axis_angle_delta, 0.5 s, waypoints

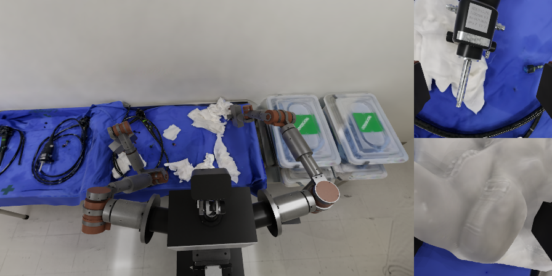R 729 -196 51, 67 25 -70, 68 18 71, 71. L 452 465 144, 24 3 -97, 66 -74 14, 72. Camera -174 22 1321, 49 -3 -87, -5 -100 0

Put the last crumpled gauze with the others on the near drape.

right position: 0.1 -0.1 0.2; rotation: 0.24 -0.97 0.01 2.9; gripper: 7.2
left position: -0.1 -0.2 -0.1; rotation: -0.22 0.78 -0.58 0.1
